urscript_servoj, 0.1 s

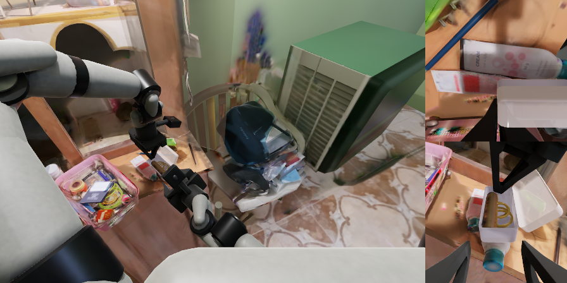R joints 21 12 -50 -112 -30 18 -1, 416 184 63, 72 65 -25, 70 -67 26, 51. L joints 51 160 59 -101 99 57 -23, 489 256 78, -5 6 -100, -71 -71 -1, 2. Torso joints 638. Base. Camera 66 61 581, 69 1 -72, 0 -100 -1
servoj([0.3674, 0.2028, -0.8790, -1.9586, -0.5200, 0.3069, -0.0116]) # right
rq_move(111) # right
servoj([0.8955, 2.7860, 1.0320, -1.7646, 1.7356, 0.9926, -0.4058]) # left
rq_move(250) # left
set_torso([0.638])
set_base([0.000, 0.000, 0.0000])

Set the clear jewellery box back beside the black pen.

servoj([0.3568, 0.1830, -0.8752, -1.9321, -0.5158, 0.3013, -0.0102]) # right
rq_move(109) # right
rq_move(255) # left
set_base([0.000, 0.000, 0.0005])
